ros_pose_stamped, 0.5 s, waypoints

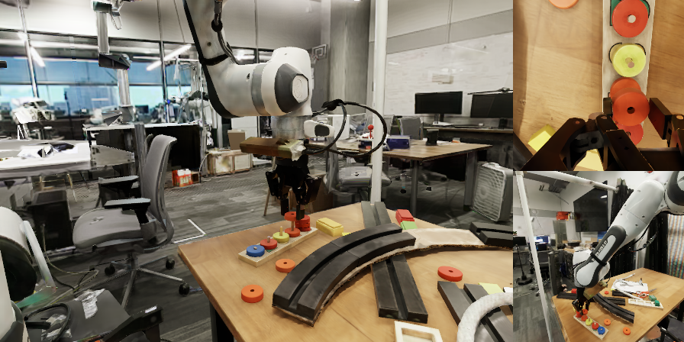R 550 164 67, -1 0 -100, -11 99 0, 36. Camera 68 -301 305, 62 76 -21, 77 -64 -2
pose: {position: {x: 0.5501, y: 0.1639, z: 0.0666}, orientation: {x: 0.056, y: -0.998, z: 0.002, w: 0.003}}
gripper: {position: 0.0357}

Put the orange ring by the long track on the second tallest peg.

pose: {position: {x: 0.5529, y: 0.1658, z: 0.0620}, orientation: {x: 0.057, y: -0.998, z: 0.001, w: 0.000}}
gripper: {position: 0.0000}
